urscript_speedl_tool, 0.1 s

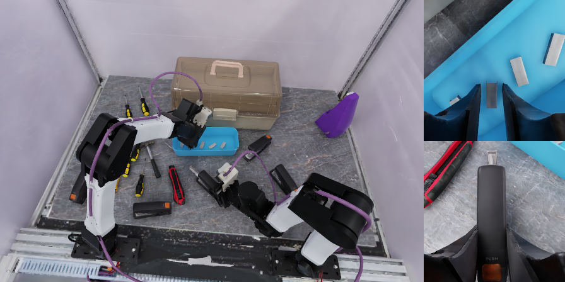R 20 806 345, -68 33 65, 69 0 72, 29. L -61 832 546, 32 85 42, 79 0 -61, 23. Camera 854, 1 83 55, 100 -1 0

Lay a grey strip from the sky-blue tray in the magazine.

speedl(in_tool([0.000, 0.000, 0.000, 0.00, 0.00, 0.00]), a=5) # right
rq_move(255) # right
speedl(in_tool([0.000, 0.004, 0.000, -0.02, 0.00, 0.00]), a=5) # left
rq_move(255) # left
